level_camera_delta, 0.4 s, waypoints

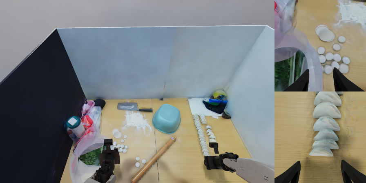R 435 887 246, -1 97 26, 100 1 0, 62. L -151 801 292, -7 64 76, 100 0 9, 36. Base. Camera 927, 0 73 68, 100 0 0

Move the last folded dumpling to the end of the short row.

R500501499500500500501 L500500500500500500501 B500500500
